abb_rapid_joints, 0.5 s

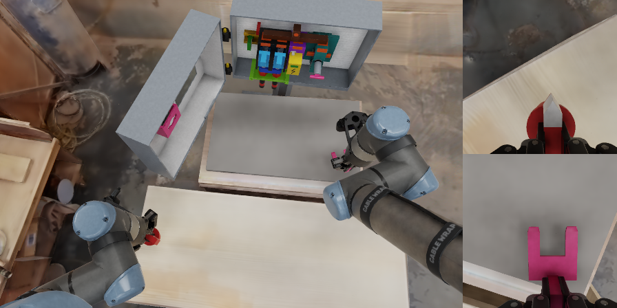R joints -64 -123 -112 -35 88 10, 563 -216 848, 2 -2 -100, 27 -96 3, 13. L joints -61 -103 -150 -18 86 -29, 338 347 846, 2 -7 -100, 84 -53 5, 17. Camera 247 80 1769, 35 5 -94, 5 -100 -3
T_ROB_R: MoveAbsJ [-64.4,-122.5,-112.2,-35.0,88.4,9.9], vmax, fine, tool0;
T_ROB_R: g_MoveTo 12.6;
T_ROB_L: MoveAbsJ [-60.8,-102.9,-150.4,-17.6,86.1,-28.6], vmax, fine, tool0;
T_ROB_L: g_MoveTo 17.1;

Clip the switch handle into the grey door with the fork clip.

T_ROB_R: MoveAbsJ [-67.3,-115.1,-105.6,-43.2,113.1,36.5], vmax, fine, tool0;
T_ROB_R: g_MoveTo 0.0;
T_ROB_L: MoveAbsJ [-56.6,-109.8,-113.2,-71.8,72.5,8.3], vmax, fine, tool0;
T_ROB_L: g_MoveTo 0.0;
